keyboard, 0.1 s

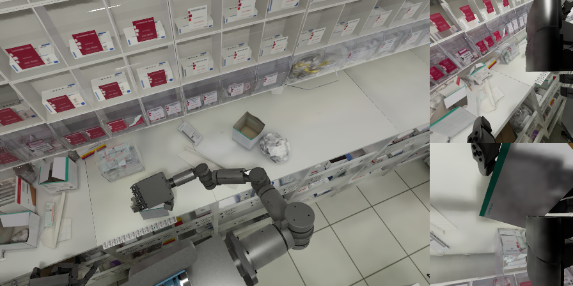R -279 1195 454, -4 87 49, 94 20 -27, 100, tips -101 -10 162, -173 -136 131, -144 -154 150, -51 -80 42, -35 -101 41. L -643 1163 144, -41 34 85, 90 0 44, 168, tips -105 4 160, -204 186 113, -182 211 113, -47 84 41, -29 104 40. Camera 1305, 0 85 53, 100 0 0

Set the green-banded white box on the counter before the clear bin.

R> a4 f3 s4 q2 x14
